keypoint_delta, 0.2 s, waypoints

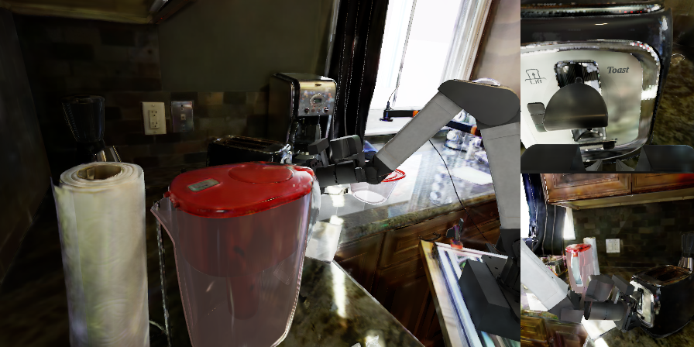R 118 362 757, -81 37 47, 50 0 87, 16. Camera 401, 1 37 93, 100 -4 0

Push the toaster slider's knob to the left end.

R492490505501493507494492495
